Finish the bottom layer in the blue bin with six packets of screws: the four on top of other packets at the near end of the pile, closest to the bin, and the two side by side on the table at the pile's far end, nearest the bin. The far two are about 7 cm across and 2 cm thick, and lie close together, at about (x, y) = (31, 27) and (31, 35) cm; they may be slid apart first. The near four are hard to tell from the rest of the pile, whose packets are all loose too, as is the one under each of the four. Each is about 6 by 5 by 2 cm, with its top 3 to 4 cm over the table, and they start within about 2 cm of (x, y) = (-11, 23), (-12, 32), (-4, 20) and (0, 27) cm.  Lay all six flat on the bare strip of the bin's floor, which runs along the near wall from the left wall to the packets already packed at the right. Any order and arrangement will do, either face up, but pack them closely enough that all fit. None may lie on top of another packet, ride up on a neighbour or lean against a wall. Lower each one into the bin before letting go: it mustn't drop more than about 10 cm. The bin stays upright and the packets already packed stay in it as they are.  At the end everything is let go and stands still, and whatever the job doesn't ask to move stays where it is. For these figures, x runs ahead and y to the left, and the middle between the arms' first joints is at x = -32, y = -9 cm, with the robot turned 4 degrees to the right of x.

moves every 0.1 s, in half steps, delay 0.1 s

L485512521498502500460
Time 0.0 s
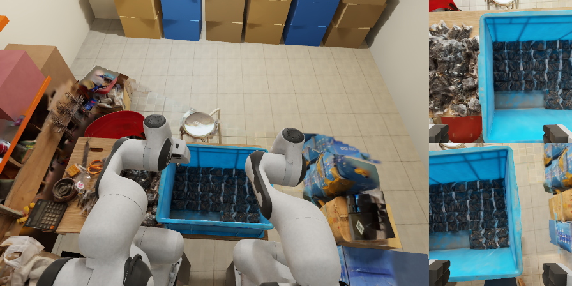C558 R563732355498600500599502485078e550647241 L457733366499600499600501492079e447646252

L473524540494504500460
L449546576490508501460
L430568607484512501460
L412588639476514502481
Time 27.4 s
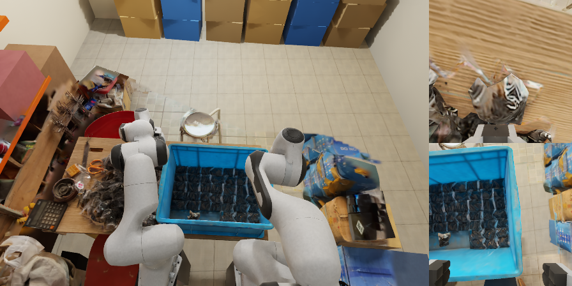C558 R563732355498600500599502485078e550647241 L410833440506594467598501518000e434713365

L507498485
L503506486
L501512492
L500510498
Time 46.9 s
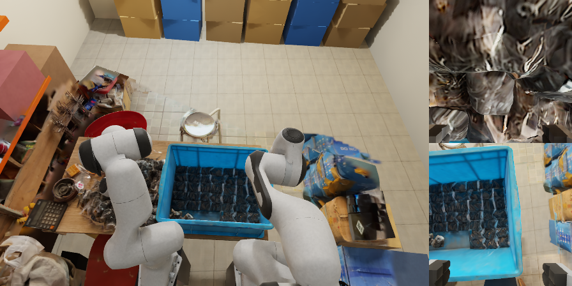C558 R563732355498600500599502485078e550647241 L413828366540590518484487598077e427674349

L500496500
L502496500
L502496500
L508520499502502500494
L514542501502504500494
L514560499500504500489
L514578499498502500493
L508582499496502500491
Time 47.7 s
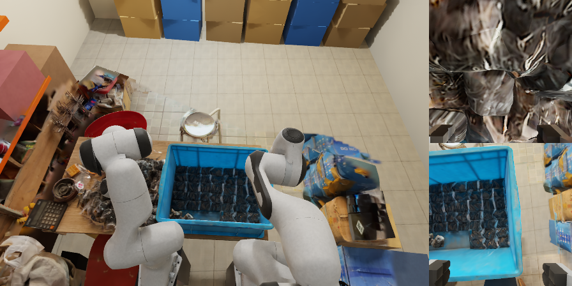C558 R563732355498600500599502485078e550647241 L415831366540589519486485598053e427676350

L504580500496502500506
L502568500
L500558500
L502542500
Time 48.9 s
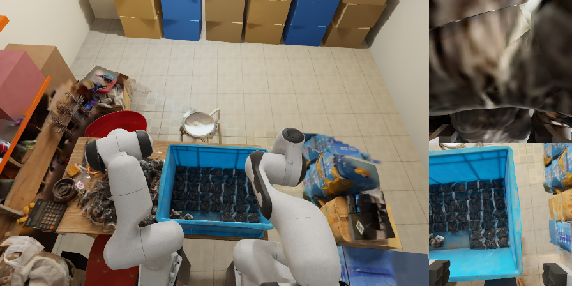C558 R563732355498600500599502485078e550647241 L416842366541589518486487598057e424687356

hold
L498496500
L498494500
L500494500
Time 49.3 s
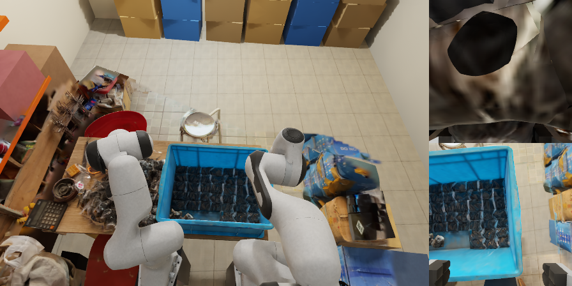C558 R563732355498600500599502485078e550647241 L415843366541590517487487598057e424688356

L500494500
L500494500
L500494500
L500494500
L500494500
L500494500
L500494500
L502494500
L502494500
L502494500
L502494500
L502494498
L502494498
L502496496500498500494
L502498496500498500494
L502498496500500500489
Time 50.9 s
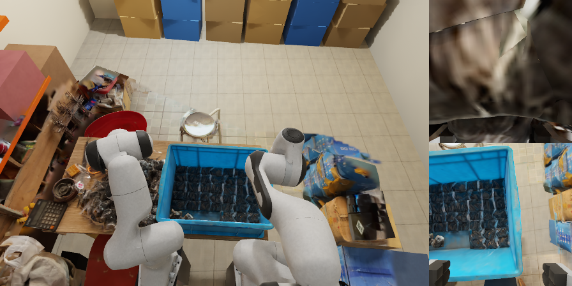C558 R563732355498600500599502485078e550647241 L415842366540590518486487598050e424687356

L500500498500500500489
L500500500500500500494
L500500502500500500489
L500500502500500500494
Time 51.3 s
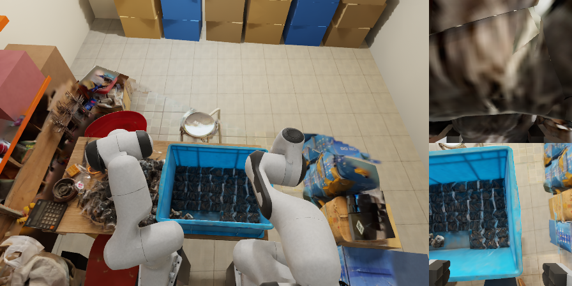C558 R563732355498600500599502485078e550647241 L415842366540590518486487598047e424687356

L500500502500500500494
L500500502500500500494
L500500502500500500504
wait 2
L498468500
L494438500
L492388503
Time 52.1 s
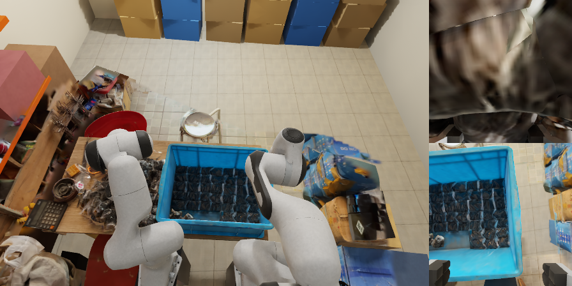C558 R563732355498600500599502485078e550647241 L415841367540590518486486598046e425683354

L492346503498502498500
L494312504
L498290506498502498500
L504282506498502498500
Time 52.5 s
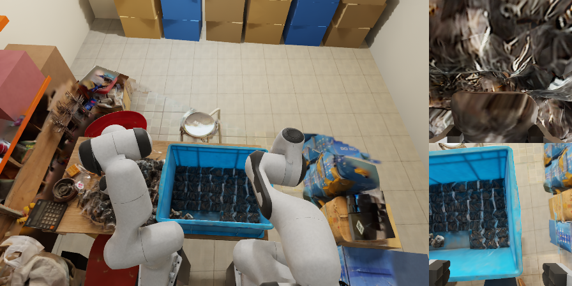C558 R563732355498600500599502485078e550647241 L412820369540590517488487598046e429668342

L510282503
L532290502498504496500
L550298502498504496500
L596334501498506496500
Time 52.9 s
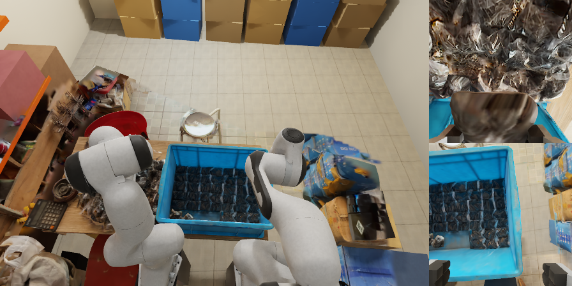C558 R563732355498600500599502485078e550647241 L414789372540590515490488599046e437648318

L634366500498506496500
L670418496496508498500
L688458492494510500500
L690484494492510503500
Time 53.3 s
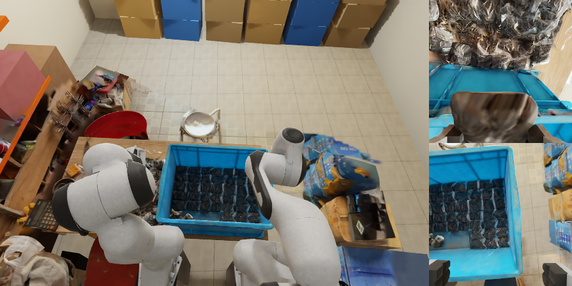C558 R563732355498600500599502485078e550647241 L436772373543589513494488599046e444640297

L686498499494508504500
L685502505496506504500
L683500509496506504500
L681514511496506504500
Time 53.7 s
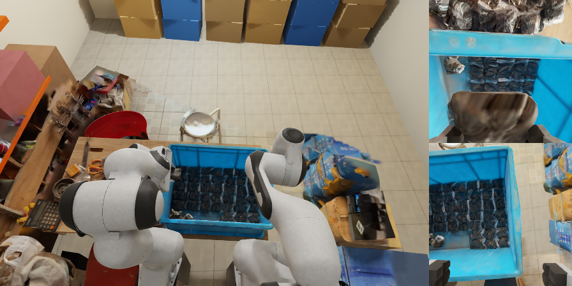C558 R563732355498600500599502485078e550647241 L466772372543590509500490599046e449639293

L679528513496504502500
L662574516494504502500
L646618520492504503500
L610672522492504505500
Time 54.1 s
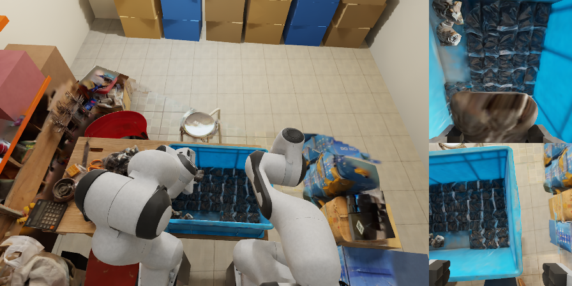C558 R563732355498600500599502485078e550647241 L491774370545589509503489599046e456642300

L580710522490506507500
L556734522490504507500
L544742523490504505500
L540736523494502504500
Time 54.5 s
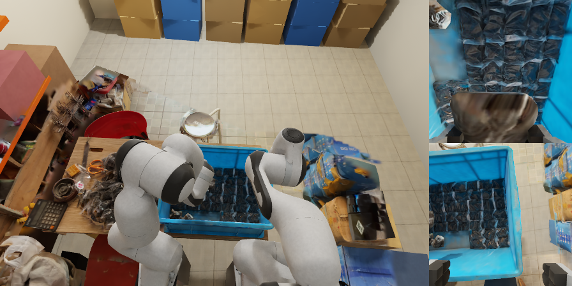C558 R563732355498600500599502485078e550647241 L501799369544589506505491599046e469653324

L538726523496502504500
L530694524
L524666524
L516628525
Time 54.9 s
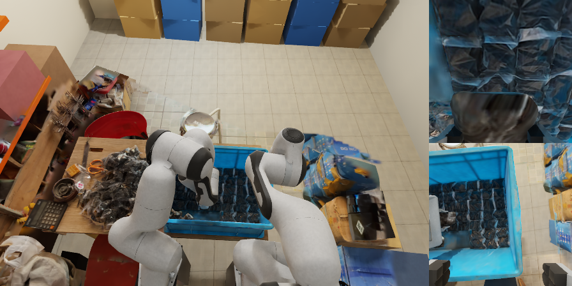C558 R563732355498600500599502485078e550647241 L505826369542590503506493600046e479672343

L510596523
L506572524
L505556520
L505544518
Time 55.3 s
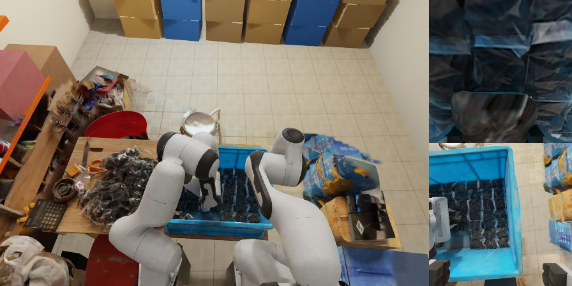C558 R563732355498600500599502485078e550647241 L505835370542591503506493600046e483682349

L505536516
L505530514
L505528512
L503528512
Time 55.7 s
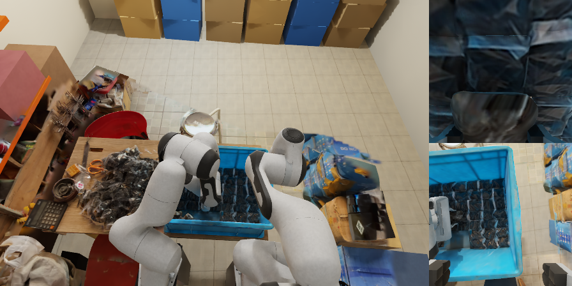C558 R563732355498600500599502485078e550647241 L506836370542591504506493600046e484683349

L503528510
L503528510
L500522506
L502514504
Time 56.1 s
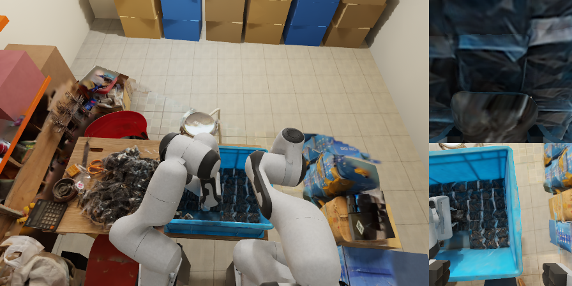C558 R563732355498600500599502485078e550647241 L506839371543590504506493600046e484685350

L502504502
L502496500
L500492500
L500492500
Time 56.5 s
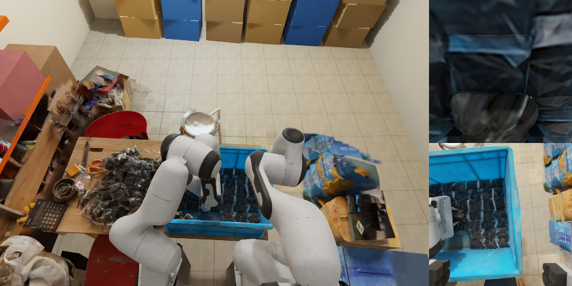C558 R563732355498600500599502485078e550647241 L506841372543590504506493600046e485687351

L500492500
L500492500
L500492500
L500492500
L500492500
L500492500
L500492500
L500492498
L498494496
L498496494
L498498494
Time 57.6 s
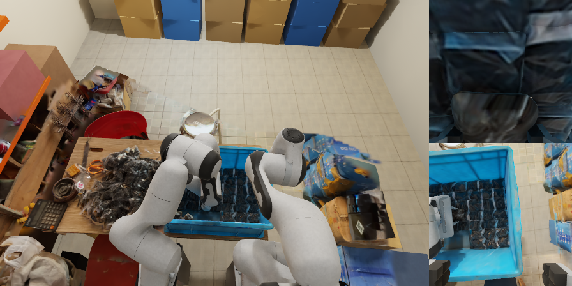C558 R563732355498600500599502485078e550647241 L506840372543590504506492600046e485687351

L498498494
L498498496
hold
L500498500498500500532
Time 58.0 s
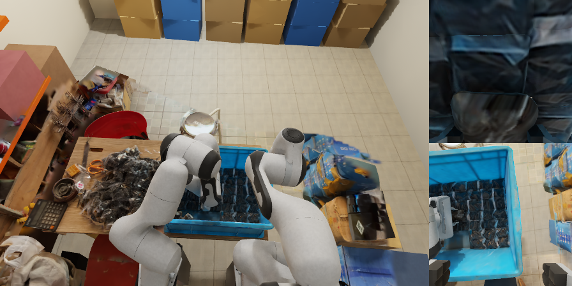C558 R563732355498600500599502485078e550647241 L506840371543590504506493600046e485686350

L500500500498500500532
L500500500498500500523
L500502500
hold
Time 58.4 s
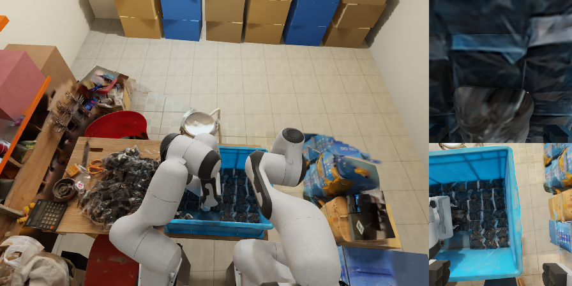C558 R563732355498600500599502485078e550647241 L506839372543590504506492600079e485686350

hold
hold
hold
hold
